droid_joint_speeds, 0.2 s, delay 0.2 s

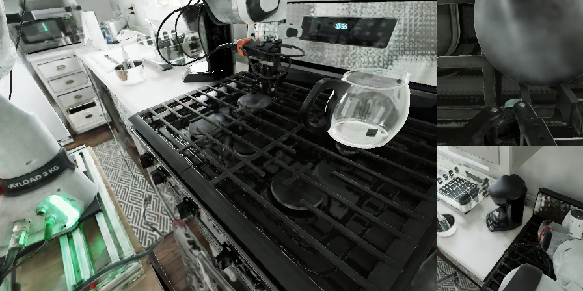R joints -19 35 18 -103 -16 134 8, 648 -42 40, -2 -2 -100, 2 100 -2, 31. Camera 125 -504 361, 43 67 -61, 79 -61 -12

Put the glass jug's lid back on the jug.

[-0.03, -0.12, 0.01, -0.19, 0.05, 0.06, -0.01, 0.66]
